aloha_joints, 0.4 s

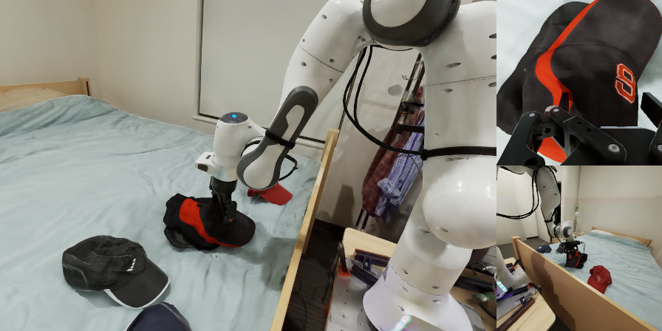R joints -12 20 3 -137 -29 164 -36, 527 -78 91, 14 -14 -98, -80 56 -20, 87. Camera 200 516 589, 35 -84 -43, -90 -43 10
[-0.216, 0.341, 0.049, -2.396, -0.509, 2.864, -0.627, 0.99]

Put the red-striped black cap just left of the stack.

[-0.205, 0.355, 0.041, -2.382, -0.519, 2.862, -0.610, 0.99]
